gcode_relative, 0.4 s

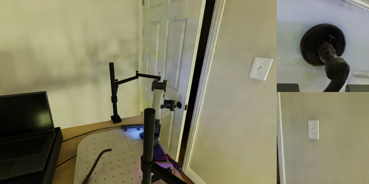R 379 450 -35, 93 20 -29, -21 -34 -92, 14. Camera -255 -542 607, 28 87 -42, 95 -30 0

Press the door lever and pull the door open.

G91 G1 X-3.7 Y1.0 Z17.0 A13.3 B1.3 C-0.2 S0.0
